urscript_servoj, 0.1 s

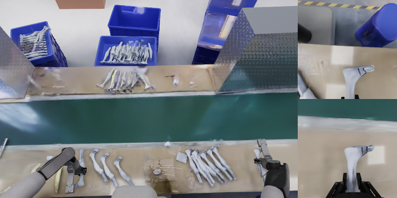R joints -65 87 33 -56 61 27 27, 296 -769 74, 32 -27 -91, -5 -96 27, 19. L joints 47 107 -12 -106 36 -53 -41, 236 386 65, -20 -2 -98, -9 100 0, 22. Camera 78 -29 1309, 49 -2 -87, -3 -100 1
servoj([-1.1428, 1.5243, 0.5784, -0.9716, 1.0629, 0.4714, 0.4702]) # right
rq_move(185) # right
servoj([0.8254, 1.8602, -0.2095, -1.8580, 0.6205, -0.9273, -0.7121]) # left
rq_move(176) # left

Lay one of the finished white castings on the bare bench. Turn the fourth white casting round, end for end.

servoj([-1.3592, 1.7053, 0.4015, -0.8610, 1.4204, 0.2714, 0.4031]) # right
rq_move(255) # right
servoj([1.0189, 1.9198, -0.2878, -1.8102, 0.7128, -0.8477, -0.5861]) # left
rq_move(255) # left
